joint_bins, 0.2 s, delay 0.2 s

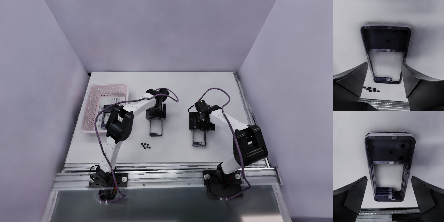R joints 20 89 55 -42 6 23, 266 -211 50, 27 -1 -96, -7 -100 -1, 91. L joints -36 128 104 -60 -8 -35, 350 56 30, 17 6 -98, -1 -100 -6, 71. Camera -158 5 961, 52 -2 -85, -3 -100 1

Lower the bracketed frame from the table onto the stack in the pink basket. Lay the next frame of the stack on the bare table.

128 128 127 128 128 128 255 128 131 124 133 127 128 254
